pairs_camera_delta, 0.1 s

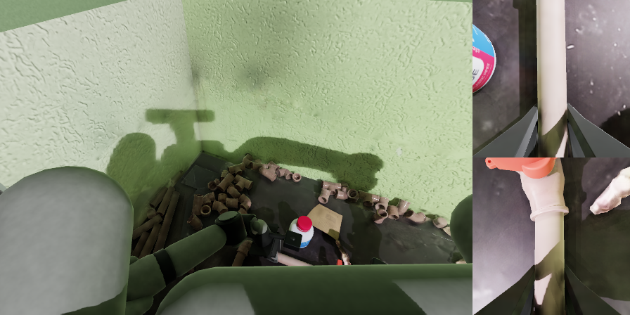R 362 375 568, -46 49 74, 54 -50 67, 25. L 120 301 649, 46 77 45, -38 62 -69, 26. Base. Camera 694, -1 -70 -71

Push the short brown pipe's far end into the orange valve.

R: position x=-1 y=-7 z=+3 rotation rx=-0.2 ry=-4.3 rz=-3.7 grip=-25 | L: position x=+0 y=+0 z=+0 grip=-26 | base forward=+0 left=+0 turn_left=+0.0
